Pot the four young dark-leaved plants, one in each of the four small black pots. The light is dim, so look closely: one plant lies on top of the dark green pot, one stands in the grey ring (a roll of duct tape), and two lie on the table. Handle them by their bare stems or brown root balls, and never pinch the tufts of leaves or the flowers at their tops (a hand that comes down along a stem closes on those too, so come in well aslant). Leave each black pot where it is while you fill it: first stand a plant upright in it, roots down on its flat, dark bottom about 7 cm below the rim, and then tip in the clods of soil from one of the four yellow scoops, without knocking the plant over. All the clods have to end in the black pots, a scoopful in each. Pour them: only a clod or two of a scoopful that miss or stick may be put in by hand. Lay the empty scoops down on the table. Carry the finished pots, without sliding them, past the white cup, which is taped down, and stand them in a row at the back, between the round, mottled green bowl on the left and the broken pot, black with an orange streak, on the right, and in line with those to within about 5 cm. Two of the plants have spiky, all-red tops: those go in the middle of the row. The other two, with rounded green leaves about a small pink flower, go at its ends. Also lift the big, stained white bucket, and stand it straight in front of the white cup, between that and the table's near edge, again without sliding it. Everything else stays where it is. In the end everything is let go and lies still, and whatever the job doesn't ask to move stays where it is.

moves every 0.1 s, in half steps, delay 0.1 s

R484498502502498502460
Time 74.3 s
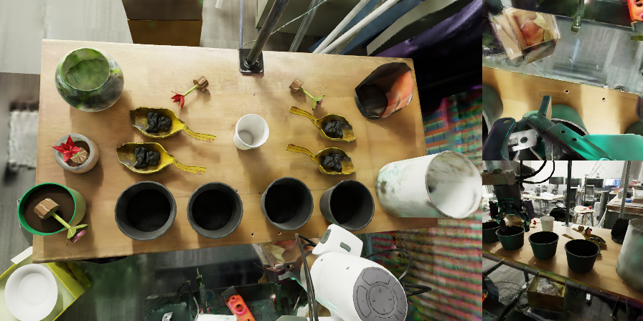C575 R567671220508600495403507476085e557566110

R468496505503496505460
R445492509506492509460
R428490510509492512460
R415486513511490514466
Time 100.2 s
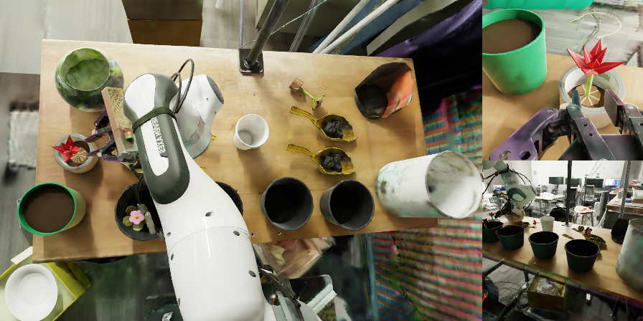C575 R443689286420553472468502595028e522598202

R465534498
R467534497
R469532499506502501500
R471530500506502501500
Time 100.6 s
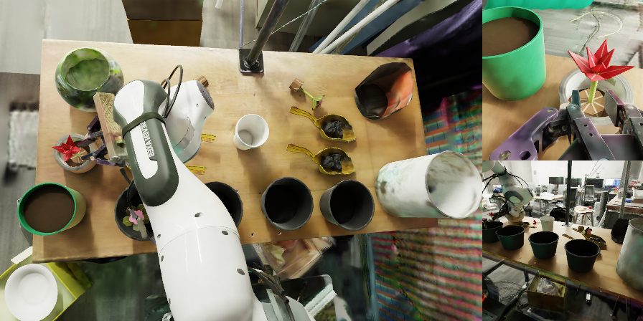C575 R439693285420553472469503595028e521599202

R474528502506502499500
R476526503506504499500
R474524504506504499500
R474524504506502499500
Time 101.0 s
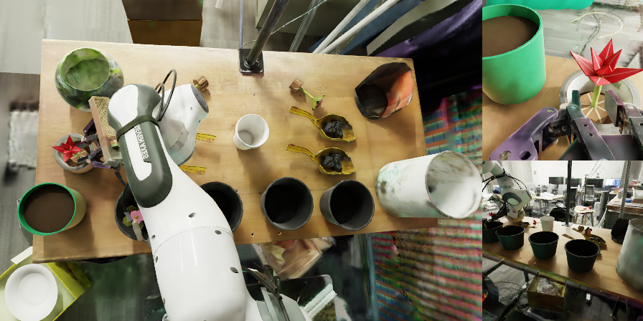C575 R436695283420553472469503595028e519600202

R474524504
R481522506
R484520510506504499500
R487516513506504499500
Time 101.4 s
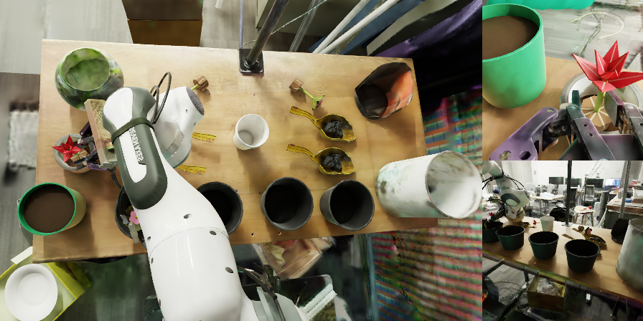C575 R434696282420553472468503595028e519600202

R489516513506502499500
R490514510
R490514510
R490514509
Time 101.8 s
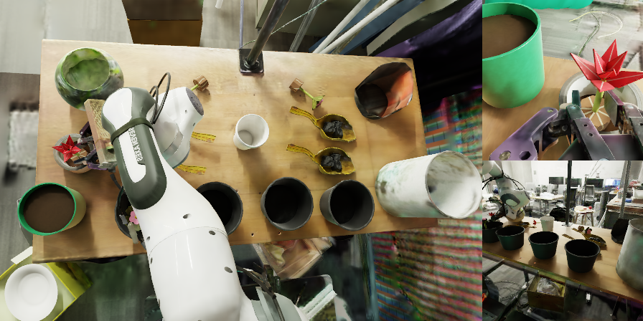C575 R434697283420553473469502595028e518601202

R491510506
R495506503
hold
hold
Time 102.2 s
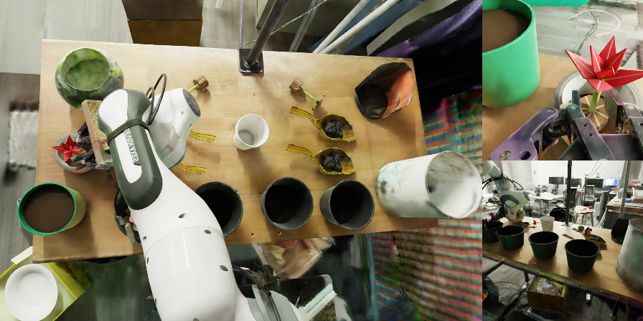C575 R433698284420554474469501595028e518602202

R502496502
R502496502
hold
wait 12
R501498496498500500472
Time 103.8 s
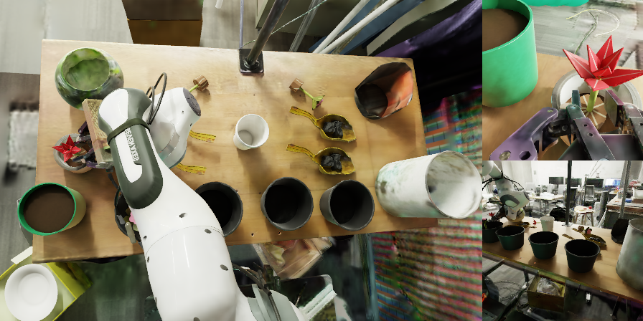C575 R433698284420554474469500595028e518602202

R501498496498500500472
R501498496498500500476
R501498496498500500485
R501498496498500500492
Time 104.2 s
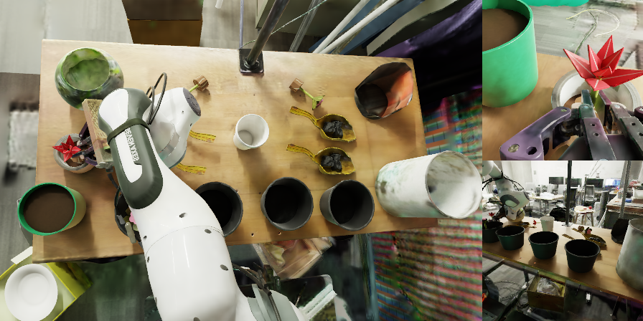C575 R433698284420554474469500595008e518602202

R501498496498500500492
R502500498498500500492
hold
hold
hold
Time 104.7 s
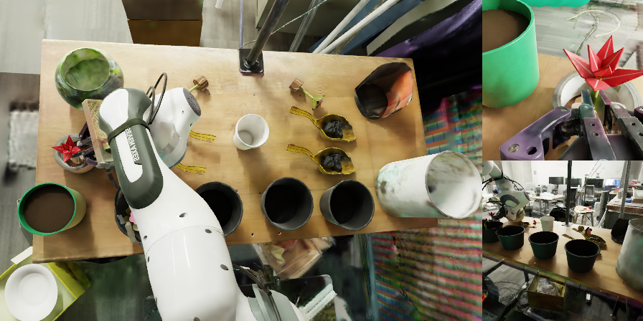C575 R433698284420554474469501595008e518602202

hold
R496484501
R495470503
R490442509
R486418511
R494404512
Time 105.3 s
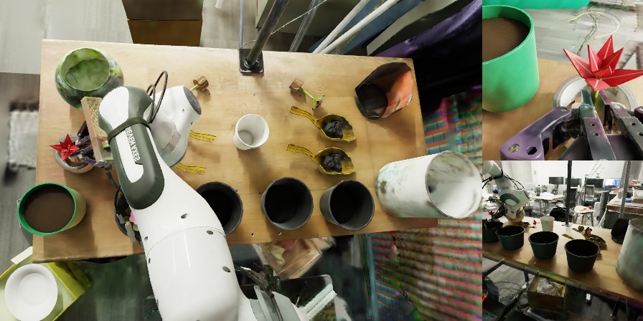C575 R432694284419553474470501595008e518601202

R506402507503496497492
R538420495503492495492
R563438488503488495492
R586458480501486496492
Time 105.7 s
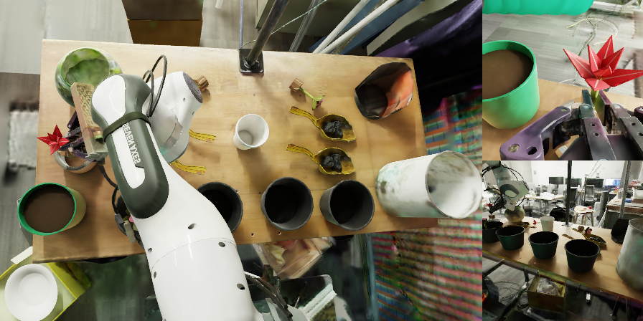C575 R432680285419552473468500595008e521596200

R597470474501486496492
R600474469502484498492
R597472466503484497492
R594472464503484497492
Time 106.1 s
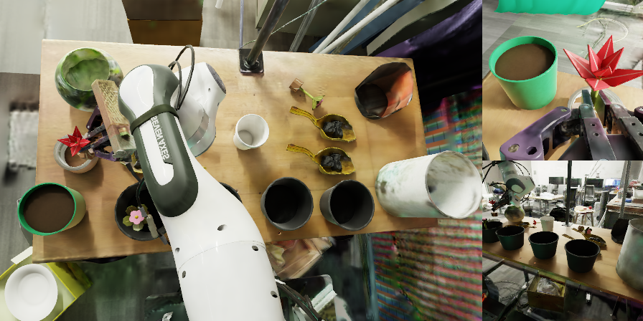C575 R445675283421552467463502593008e526591199

R592470465505484497492
R594472462506482499492
R594474464506482499492
R597476466506482499492
